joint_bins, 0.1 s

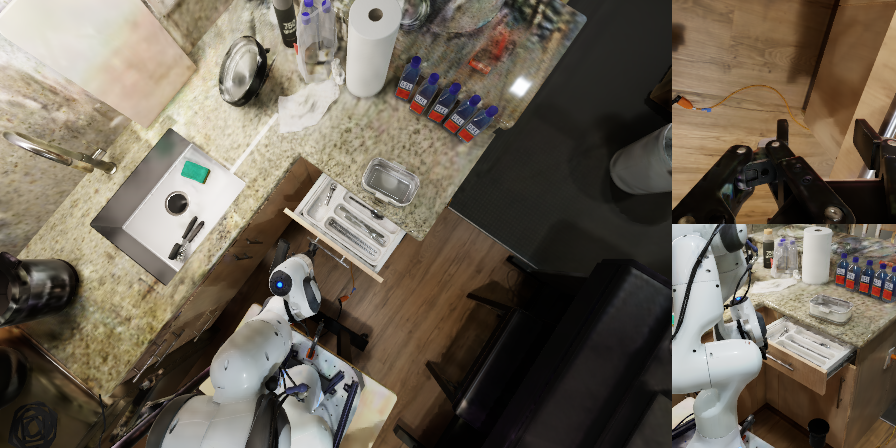R joints 51 26 -25 -147 -25 184 138, 434 211 50, 27 -2 -96, 95 15 26, 50. Camera 503 132 1082, 8 6 -99, 51 -86 -1

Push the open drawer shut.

127 137 125 138 133 133 128 152
